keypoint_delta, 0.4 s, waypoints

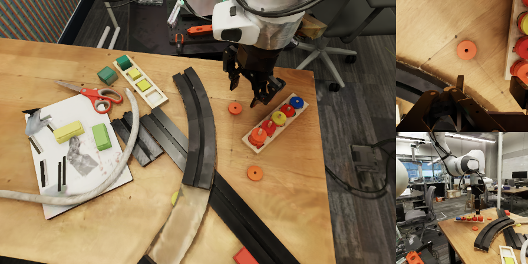R 107 426 313, -2 100 -1, 66 1 -75, 56. Camera 535, 0 89 45, 100 0 0

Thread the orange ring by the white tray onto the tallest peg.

R494520530502500506505499496
